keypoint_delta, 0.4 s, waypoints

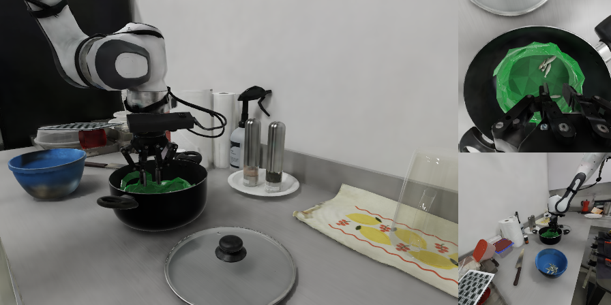R -183 265 637, -1 100 0, -88 -1 -47, 30. Camera 368, 1 29 96, 100 -2 0

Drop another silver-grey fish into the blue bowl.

R504504503506501502499501497
